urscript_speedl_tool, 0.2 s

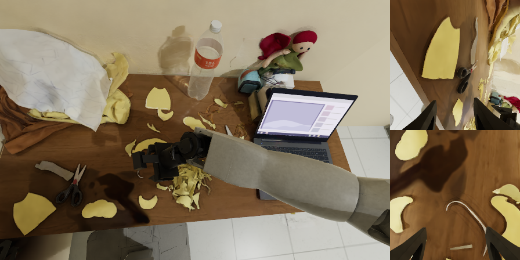R -49 615 102, -58 80 -14, -22 1 97, 63. L -389 626 -112, 18 50 85, 11 -86 49, 39. Camera 693, 14 92 36, 99 -15 0

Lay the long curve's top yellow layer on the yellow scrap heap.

speedl(in_tool([-0.039, 0.135, -0.008, 0.24, 0.04, -0.34]), a=5) # right
rq_move(73) # right
speedl(in_tool([0.000, 0.000, 0.000, 0.00, 0.00, 0.00]), a=5) # left
rq_move(140) # left
